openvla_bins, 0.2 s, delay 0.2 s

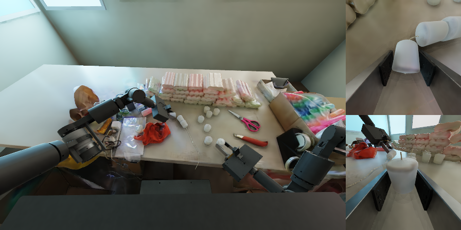R 253 155 592, -56 -52 65, 82 -47 33, 36. L -7 1 747, 64 35 69, 23 76 -60, 38. Base. Head 0 52. Camera 613, -2 -61 -79

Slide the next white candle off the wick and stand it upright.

128 132 132 128 128 128 95 128 128 128 128 128 128 104 128 128 128 128 128
